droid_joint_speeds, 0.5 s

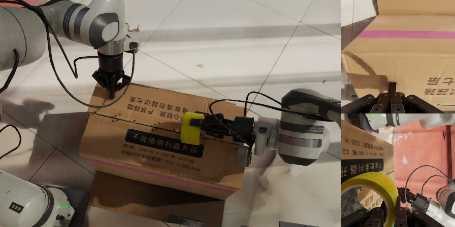R joints 14 -13 25 -159 125 118 119, 285 -10 369, 6 98 -19, 1 19 98, 16. L joints -14 5 -7 -125 -6 105 -14, 385 279 290, -43 3 -90, -7 -100 0, 0. Camera -38 15 1151, 40 6 -91, 15 -99 0

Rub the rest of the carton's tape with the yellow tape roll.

[-0.04, -0.10, -0.08, -0.11, -0.11, -0.08, 0.03, 1.00, 0.00, 0.00, 0.00, 0.00, 0.00, 0.00, 0.00, 0.99]
